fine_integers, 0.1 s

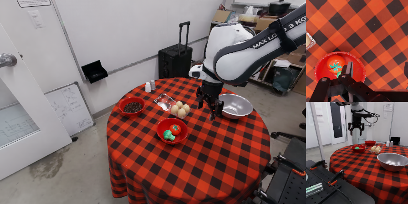R 501 29 199, -3 6 -100, -90 43 6, 78. Camera 295 494 651, 59 -51 -63, -67 -74 -4
50067,2865,19873,-16746,26485,1110,7841

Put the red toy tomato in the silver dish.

58219,4990,14172,-21326,23127,551,7880
